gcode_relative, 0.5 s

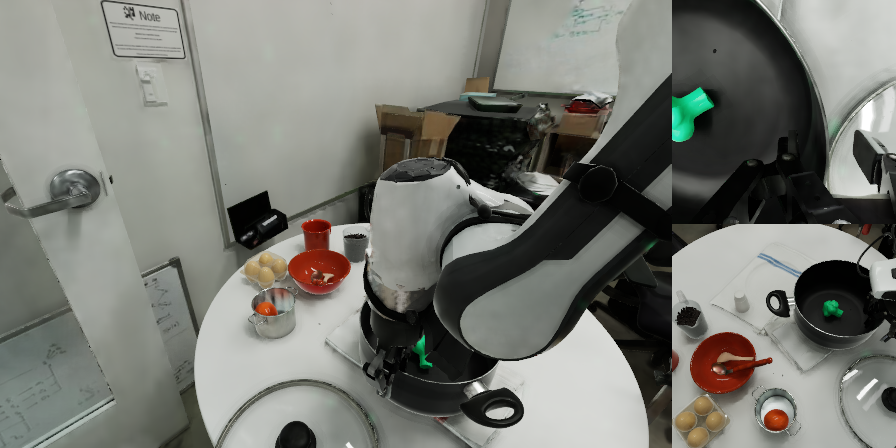R 578 184 94, 0 -6 -100, 5 100 -6, 42. Camera 454 509 533, 51 -73 -46, -81 -58 1

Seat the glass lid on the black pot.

G91 G1 X49.6 Y79.2 Z11.7 A2.5 B-0.2 C-0.1 S63.8
